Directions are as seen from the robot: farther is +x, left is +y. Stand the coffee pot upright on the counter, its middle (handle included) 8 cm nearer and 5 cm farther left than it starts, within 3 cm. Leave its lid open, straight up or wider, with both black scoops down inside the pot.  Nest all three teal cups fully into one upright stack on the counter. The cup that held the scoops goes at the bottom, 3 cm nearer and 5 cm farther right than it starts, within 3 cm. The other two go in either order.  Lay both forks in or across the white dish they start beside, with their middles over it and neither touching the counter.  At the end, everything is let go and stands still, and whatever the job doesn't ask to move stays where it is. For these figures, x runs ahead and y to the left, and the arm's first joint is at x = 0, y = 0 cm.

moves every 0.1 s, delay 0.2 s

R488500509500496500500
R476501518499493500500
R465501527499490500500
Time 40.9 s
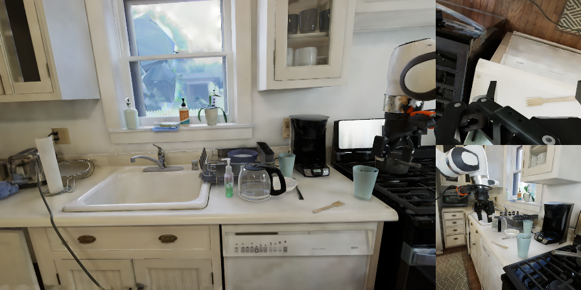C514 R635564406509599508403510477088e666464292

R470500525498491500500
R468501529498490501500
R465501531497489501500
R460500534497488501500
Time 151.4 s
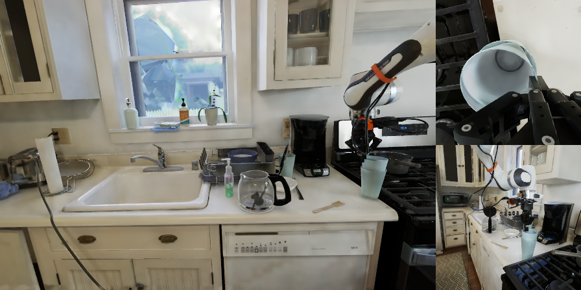C514 R650577463512599496403512520004e652463356

R500514499
R500513499
R500511499
R500508499
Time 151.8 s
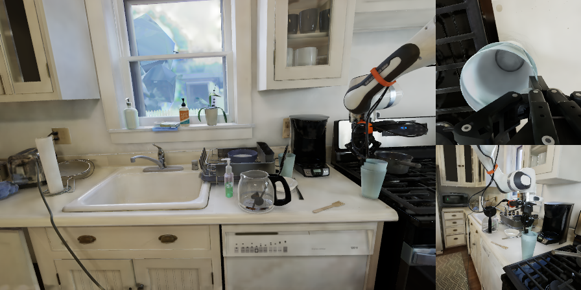C514 R650580463512599496403512520004e652464357

R500506499
R500504499
R500504499
R500503499
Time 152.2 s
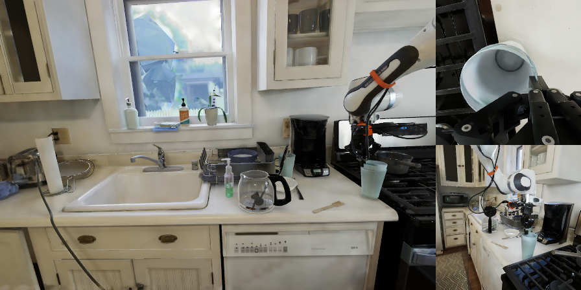C514 R650582463512599496403512521004e652464358

R500502499
hold
hold
hold
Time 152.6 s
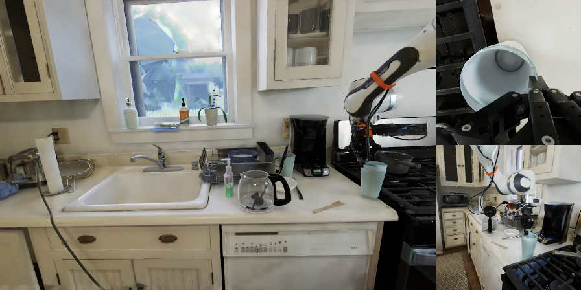C514 R650583463512599497403512521004e652464358

R500500498
hold
hold
hold
hold
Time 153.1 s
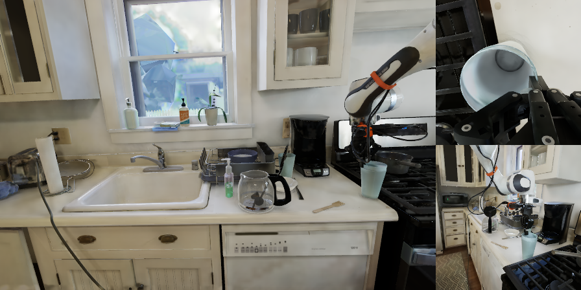C514 R650583463512599497403512521004e652464357

hold
R500500499500500500525
R500500499500500500525
R500500499500500500523
R499498501500500500514
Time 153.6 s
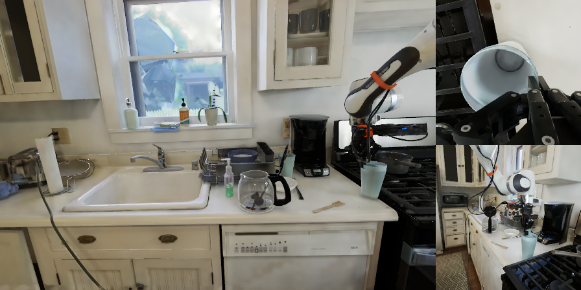C514 R650583462512599497403512521010e652464357

R499496502500500500505
R499496503
R500497502
R500497502
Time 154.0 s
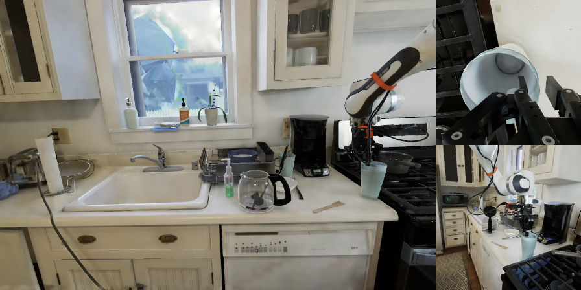C514 R650583462512599497403512521029e652464357

R500498502
hold
hold
hold
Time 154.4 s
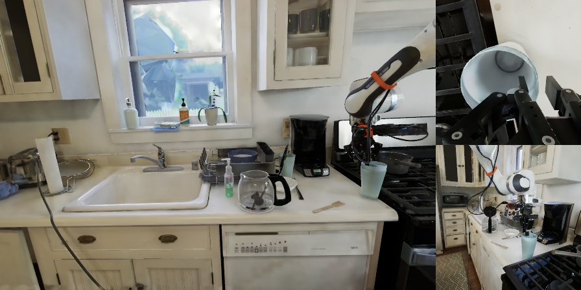C514 R650583462512599498403512521028e652464357

R500481499
R500461499
R490454509503502500500
R479454517506505500500
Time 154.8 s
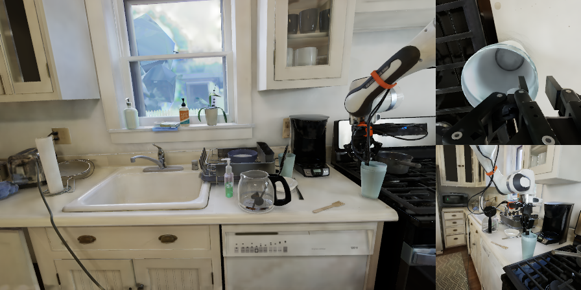C514 R650581463512599498403512521028e652464356

R470471524509507500500
R465488527509509499500
R465501530510509499500
R465507536511509499508
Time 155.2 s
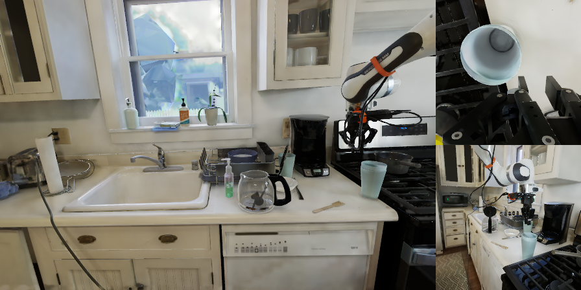C514 R645568469512599504404510527028e651462353

R465511541512509499508
R466511543512509499506
R465511544512509499500
R464510544512510499500
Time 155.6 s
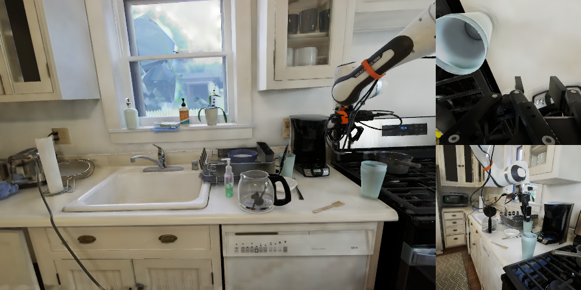C514 R635567476514598514407509537036e649464356

R464509544512510499500
R463509544513509499500
R463509545513509499500
R465510545513509499500
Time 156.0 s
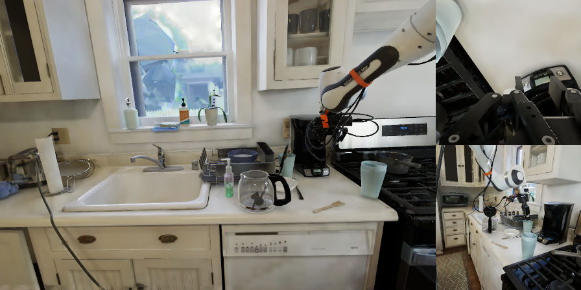C514 R625568487518596523412505547036e645467363

R465510545512509499500
R465510546513509499500
R464510546513509499500
R464511547513509499500
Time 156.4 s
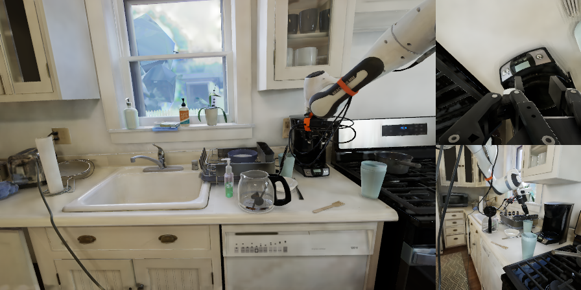C514 R615569497523592533417501555036e640472369

R465511545512509499500
R469511542511508499500
R476511535509506499500
R486514530506505499500
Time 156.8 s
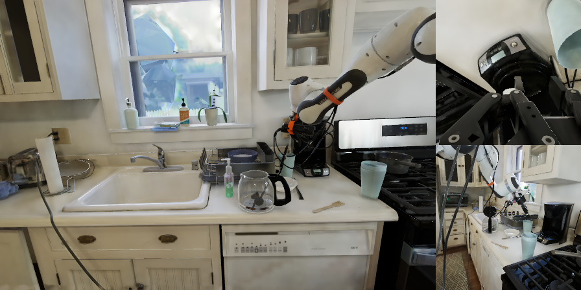C514 R604569508527587542422494563036e633479375

R495515526504503499500
R500516522502502499500
R502515519
R501514516
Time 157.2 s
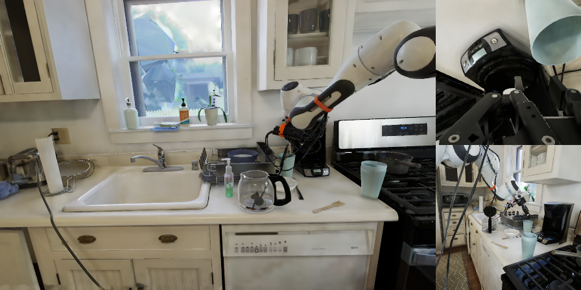C514 R600571515529584546425489566036e629485380

R500514515501501499500
R500514514
R500514513
R500514511
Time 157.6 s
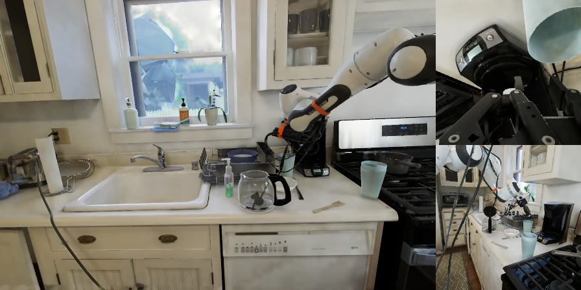C514 R600573518530583547426489566036e628488382

R500512509
R500510507
R500509505
R501509504
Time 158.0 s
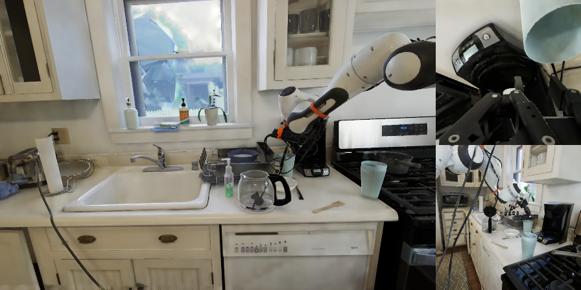C514 R600575521530583548426489566036e627490384

R501509503
R501509503
R501508502
R501506502
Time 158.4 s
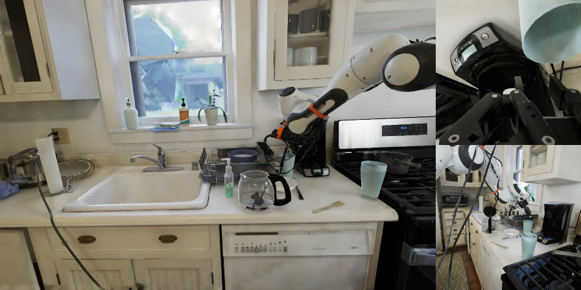C514 R600575521530583548426489566036e627491384

R500503501
hold
R499499499
R499498498
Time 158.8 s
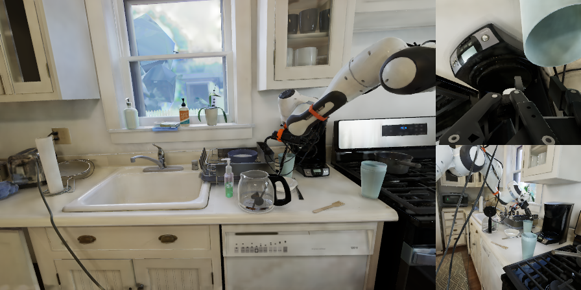C514 R601577522531583547426489567036e627493385

R499499498
hold
hold
hold
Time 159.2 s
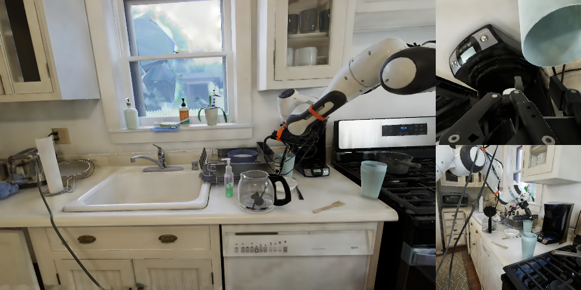C514 R600577522530583547426489567036e627493385

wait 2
R498503492500494500500
R495507485500487500500
R495507485500488500500
R496509483500488501500
R496509483500489501500
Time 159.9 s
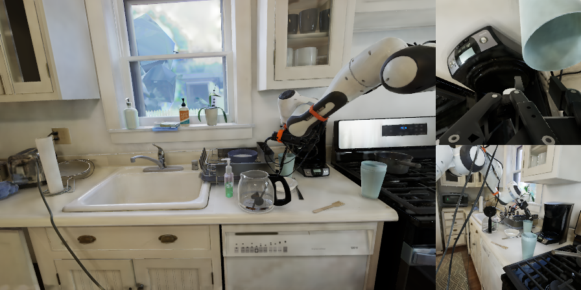C514 R599578521529583548423490563036e627492385

R496509484501489502500
R498510487501492502490
R499509490501495502490
R500508492500497502493
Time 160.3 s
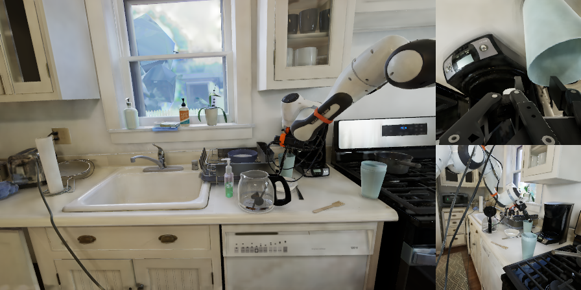C514 R598582518525583551418491556035e628490384

R500507494501497502500
R500507496501498502500
R500508497501498502500
R500505498
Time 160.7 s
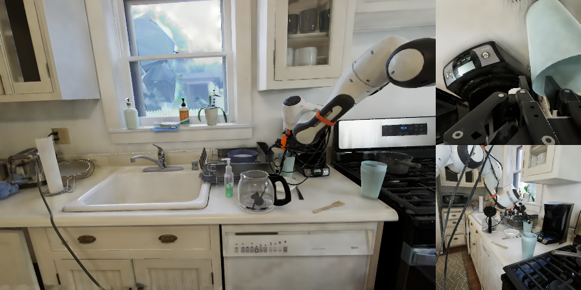C514 R598585517524583550416491554026e628489383

R500503499502498502500
R499502500502498502500
R500502500502499502500
hold
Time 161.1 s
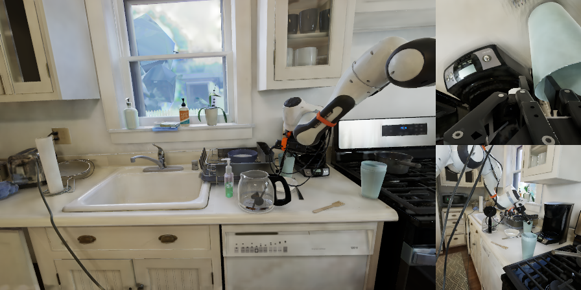C514 R598586516524583550416491554026e628489383

hold
hold
hold
hold
